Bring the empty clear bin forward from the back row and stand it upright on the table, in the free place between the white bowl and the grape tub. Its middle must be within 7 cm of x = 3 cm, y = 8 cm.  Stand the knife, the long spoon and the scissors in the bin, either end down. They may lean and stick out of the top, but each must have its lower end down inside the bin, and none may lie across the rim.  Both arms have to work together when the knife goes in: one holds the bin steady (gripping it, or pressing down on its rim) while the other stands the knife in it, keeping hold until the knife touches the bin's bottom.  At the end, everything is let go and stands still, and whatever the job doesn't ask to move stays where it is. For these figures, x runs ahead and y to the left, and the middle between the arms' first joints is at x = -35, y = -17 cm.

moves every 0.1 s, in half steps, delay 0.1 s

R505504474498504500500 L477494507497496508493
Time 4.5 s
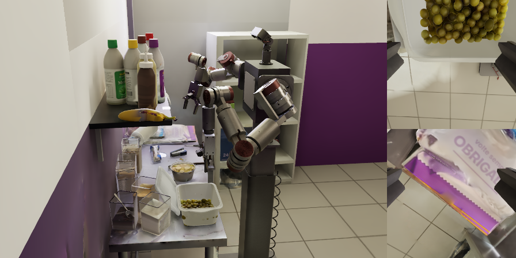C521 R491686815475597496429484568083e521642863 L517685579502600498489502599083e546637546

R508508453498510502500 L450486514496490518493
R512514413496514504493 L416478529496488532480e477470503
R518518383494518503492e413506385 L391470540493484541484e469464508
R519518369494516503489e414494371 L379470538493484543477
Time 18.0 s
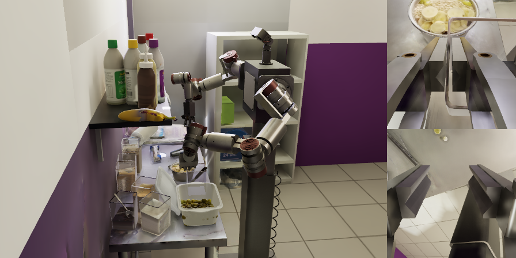C521 R496700741505594467534529589039e504653819 L493701639494564577599496511005e554633540

R482544625527472507500
R479546626528472505500
R480544617526474503500
R484540605524476503500
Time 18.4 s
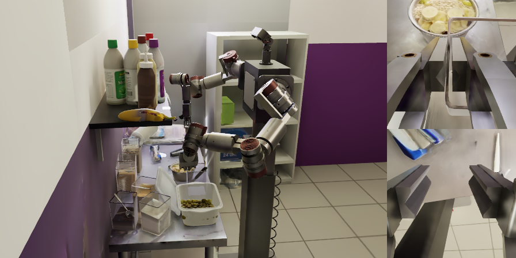C521 R491710769505599489507510599039e505652829 L493701639494564577599496511005e554633540

R489528575518484502500e511504525
R492518547510490501500e511508513
R497510524504496500500
R499504508
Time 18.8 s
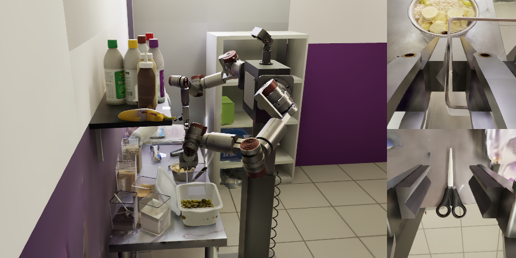C521 R489715780504600498498502600039e506652833 L493701639494564577599496511005e554633540

hold
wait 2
R504516498502500500493
R508532497502498500493
R510550497500498498488
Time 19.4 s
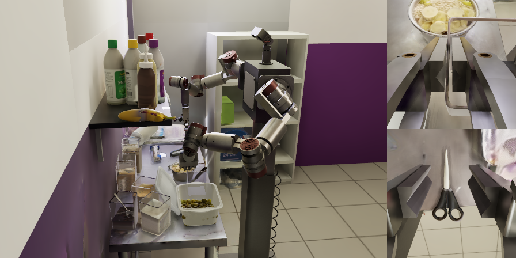C521 R489717781504600499498501600035e507653834 L493701639494564577599496511005e554633540

R510562497500500498491
R508550501502500500495
R504534500
R502516500
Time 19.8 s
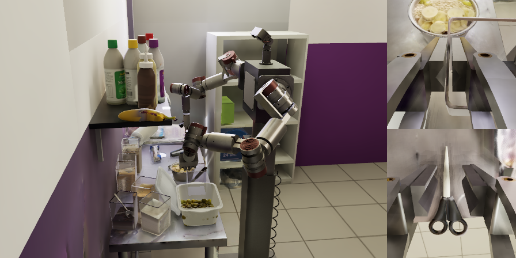C521 R491727781504600500498500600025e510656835 L493701639494564577599496511005e554633540

R502504500
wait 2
R500502500
R500504500
R500504500
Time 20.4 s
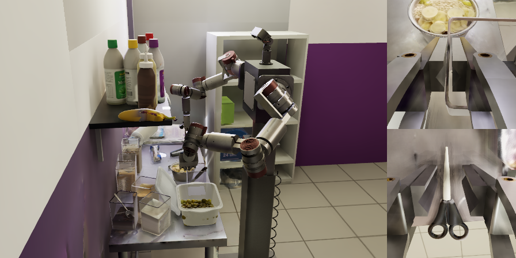C521 R491729780504600500498500600025e511657835 L493701639494564577599496511005e554633540

R500504502
R500504500
R500506500
R500506500
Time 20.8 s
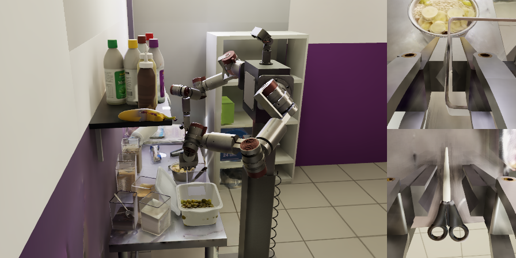C521 R491729780504600500498500600025e511657835 L493701639494564577599496511005e554633540

hold
R500504500
R500504500
R500506500
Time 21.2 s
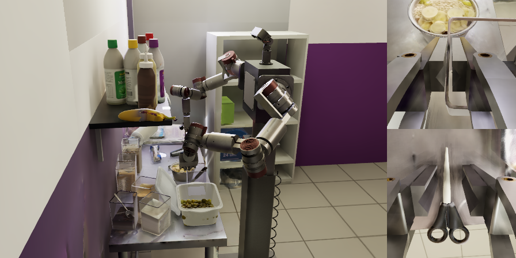C521 R491730780504600500498500600025e512658835 L493701639494564577599496511005e554633540

R500504500
hold
R500500500
R500498500
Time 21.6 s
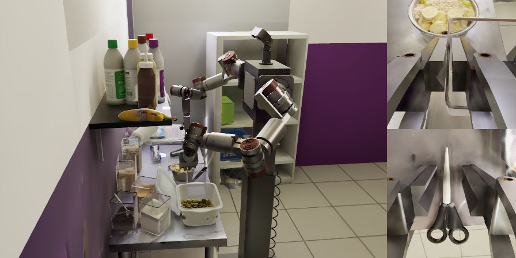C521 R491730780504600500497500600025e512658835 L493701639494564577599496511005e554633540

R500498500
R502496502
R502494502
hold
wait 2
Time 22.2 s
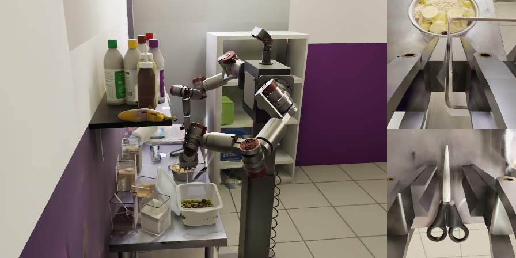C521 R491730780504600500497500600025e512658835 L493701639494564577599496511005e554633540

hold
R498498500
R500496500
R500498500500500500475
R500498500500500500474
R500498500500500500487
R498500500500500500494
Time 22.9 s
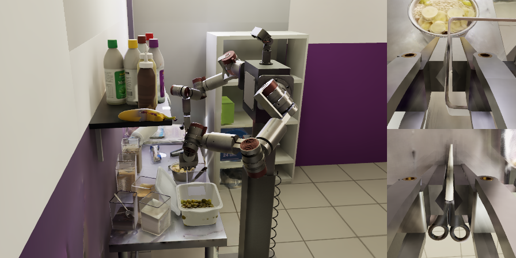C521 R492730781504600500497500600007e511657835 L493701639494564577599496511005e554633540

R498500500500500500494
R500498500500500500494
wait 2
R500474500
R500448500
R499414488496496502494
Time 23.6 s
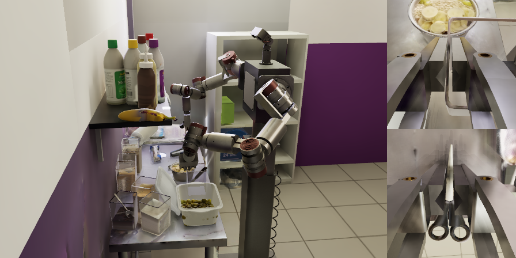C521 R492726781505600500497500600007e510656834 L493701639494564577599496511005e554633540

R499386478494492501494
R501392440486476502494
R505412406475464503494
R508432382469458504494
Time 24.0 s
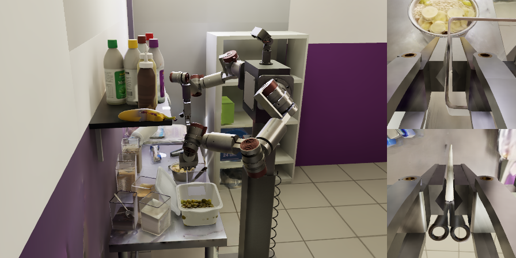C521 R492706772504600493486508599007e503650829 L493701639494564577599496511005e554633540

R508444376469456506494
R513450375469458508494e495502441
R513450373469458510494e501508438
R513450375468458514494
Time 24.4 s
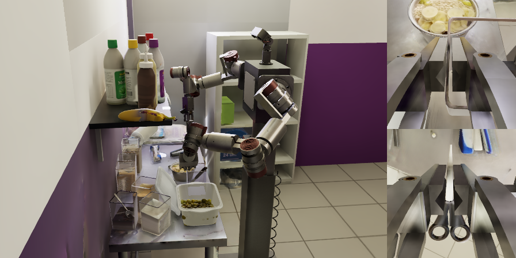C521 R494694747504596472454527585007e500648818 L493701639494564577599496511005e554633540

R513450373468458516494
R512450377468460518494
R514450377468462518494e515514439
R514456377471466521494e522520432
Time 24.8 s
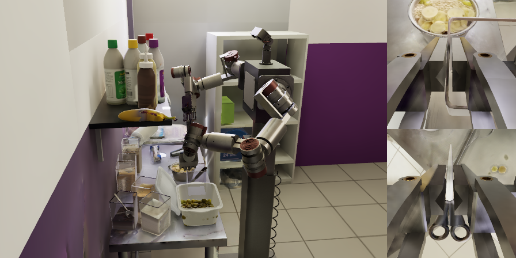C521 R495683720504587451427536558007e500649808 L493701639494564577599496511005e554633540

R519460371471468521494
R517466371473468521494
R515468371473472521494
R515474369475476523494e536514430
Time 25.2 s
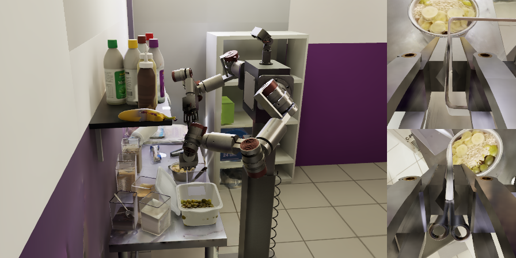C521 R498674689505574433409530527007e505651794 L493701639494564577599496511005e554633540

R515480369477478522494e543516422
R519488367480480520494
R522490364480480520494
R520494365482484518494
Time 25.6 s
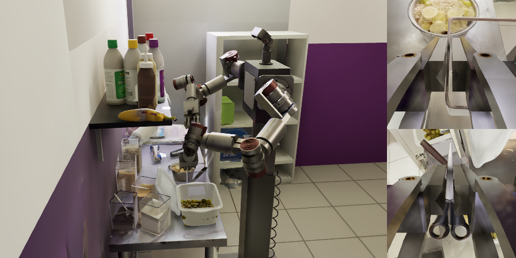C521 R500671665504565424402519510007e511652782 L493701639494564577599496511005e554633540

R518496365482486518494e545486425
R518496375484486518494e547484427
R521496386486488513494
R516494417489492509494
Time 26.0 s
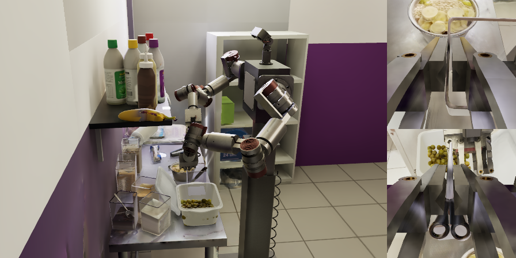C521 R502672639504556417400504498007e518649768 L493701639494564577599496511005e554633540

R512494445491496507494
R507498475
R503498492
hold
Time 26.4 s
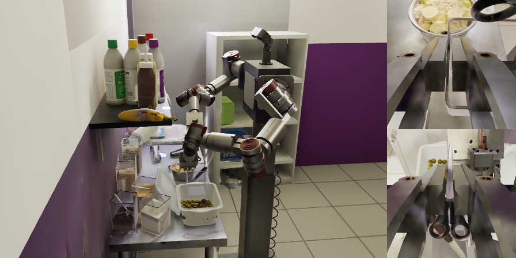C521 R503671629504552414400500495007e522646762 L493701639494564577599496511005e554633540

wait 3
R500524502
R499548506
R501588510
R501614512502500498494
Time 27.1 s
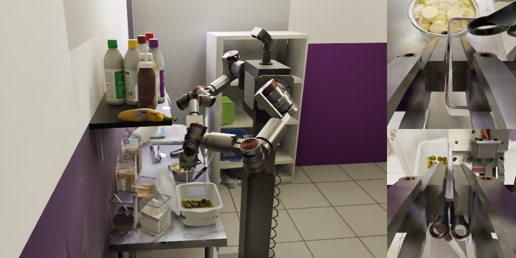C521 R504678629504550414400499494007e523649763 L492701639494564577599497511005e554633540

R501614512
R501598510
R500500500500500500494
R500500500500500500494 L507502505
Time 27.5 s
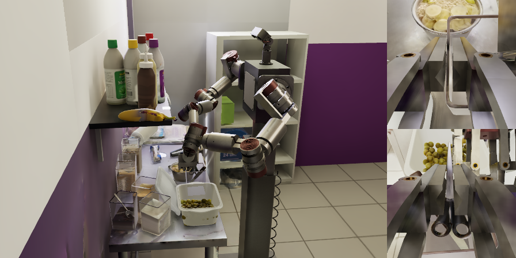C521 R503688630504550413400499495007e526654765 L491701638493565576599499511005e554633540

R499480494 L509504505
R498486498
R498494498
hold
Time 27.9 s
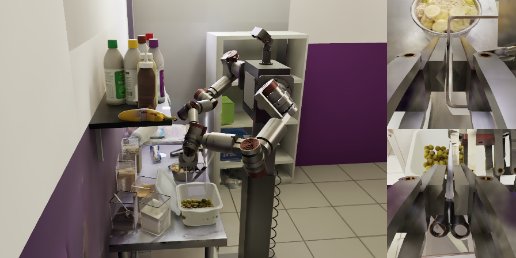C521 R502686630504549413400500495007e526653765 L492701638493564576599497511005e554633540

hold
hold
R500498502
R500498504
R502500504
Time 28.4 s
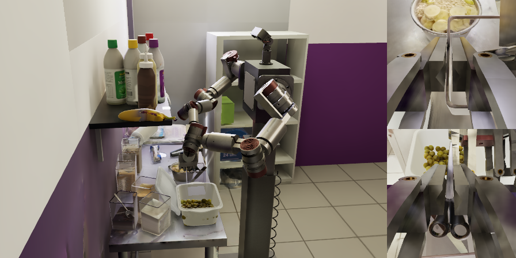C521 R503685630504549413400499494007e526653765 L492701638493564576599497511005e554633540

R501502506
R501502506
R501502506498500498494
R501504506
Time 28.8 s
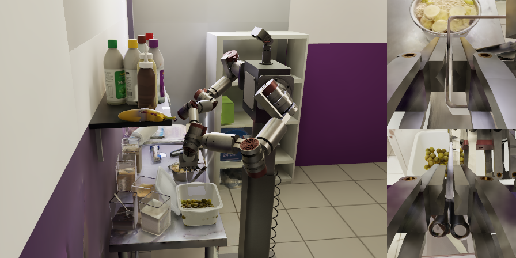C521 R503685630505548412400499494007e526654766 L492701638493564576599497511005e554633540

R501504506
R502504504
R502506502
R502506504
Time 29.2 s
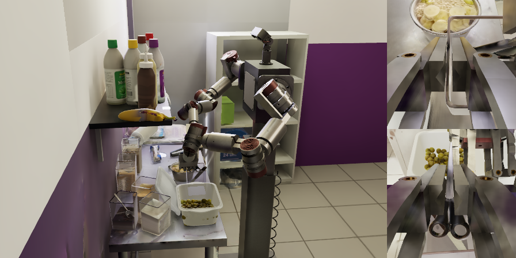C521 R503685631505548412400499494007e526655767 L492701638493564576599497511005e554633540

R504506504
R504506504
R502506504
R502506504
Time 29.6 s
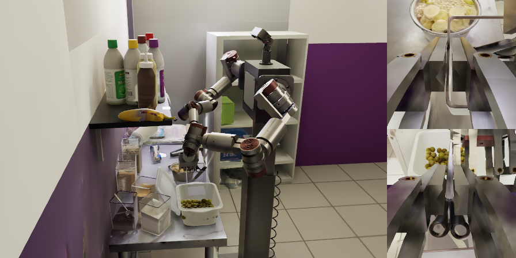C521 R503685631505547412400499494007e526656767 L492701638493564576599497511005e554633540

R502506502
R502506502
R502506502
R502508502
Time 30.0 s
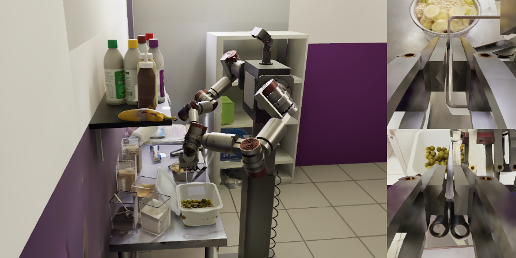C521 R503686632505547412400499494007e526656768 L492701638493564576599497511005e554633540

R502506502
R502506502
R502508500
R502508500
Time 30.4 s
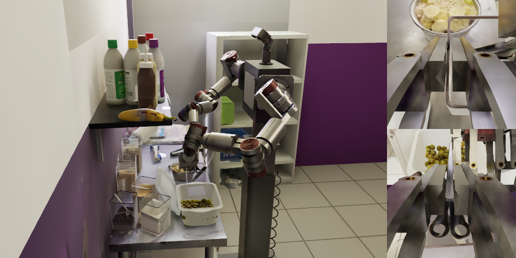C521 R503687632504547412400499494007e527656768 L492701638493564576599497511005e554633540

R502508502
R502504502
R502504502
R500506500
